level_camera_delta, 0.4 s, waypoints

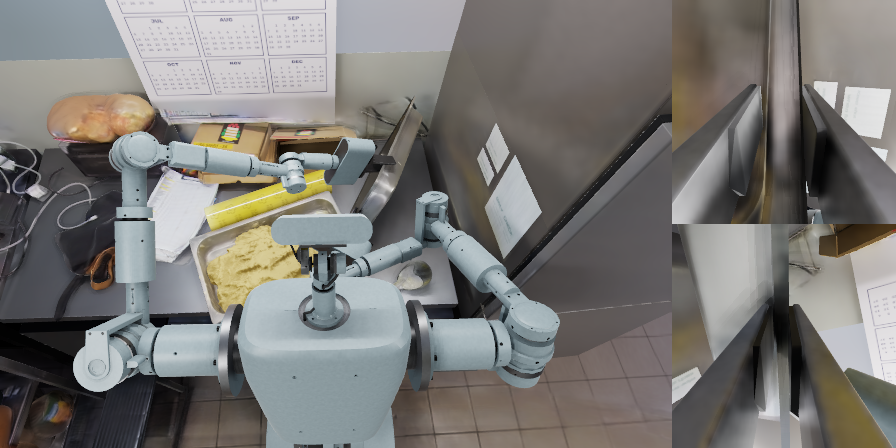R 66 984 642, 33 23 91, -87 -29 39, 9. L 155 882 748, 87 39 30, 38 -92 9, 22. Camera 1271, 1 85 53, 100 -1 0

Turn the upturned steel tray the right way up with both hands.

R505506478509514548491 L552546459508513546478
